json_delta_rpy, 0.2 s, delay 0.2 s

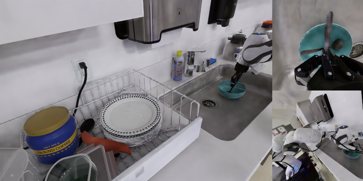R 642 -409 -61, 12 5 -99, -5 100 4, 11. Camera 294 617 519, 70 -47 -54, -60 -80 -9

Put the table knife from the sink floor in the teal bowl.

{"arm": {"position": {"x": 0.4, "y": 0.0, "z": -0.2}, "rotation": {"roll": 0.0, "pitch": -0.4, "yaw": 0.0}, "grip": 0.38}}
